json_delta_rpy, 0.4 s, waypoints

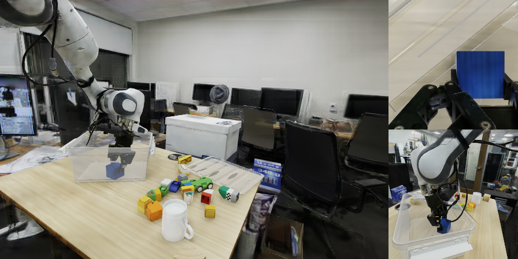R 546 91 34, -34 -4 -94, -12 99 0, 52. Camera 133 -591 412, 79 56 -24, 59 -81 6

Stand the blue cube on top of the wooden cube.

{"arm": {"position": {"x": 8.1, "y": 5.9, "z": 60.0}, "rotation": {"roll": 0.1, "pitch": -0.1, "yaw": -0.3}, "grip": 0.14}}
